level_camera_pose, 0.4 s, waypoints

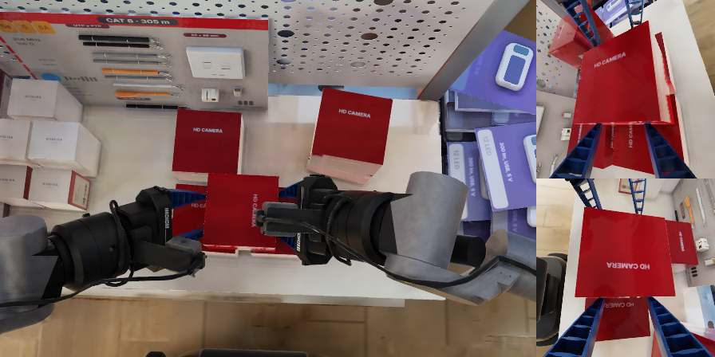R 22 838 110, -56 81 17, 4 -18 98, 51. L -104 848 112, 71 62 34, -3 50 -87, 51. Camera 994, 0 98 19, 100 0 0
R506709277444581517504482598051 L474712278571562534497550413051

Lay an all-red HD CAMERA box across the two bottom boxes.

R508709277443580517504482598050 L472711278571562533497550413050
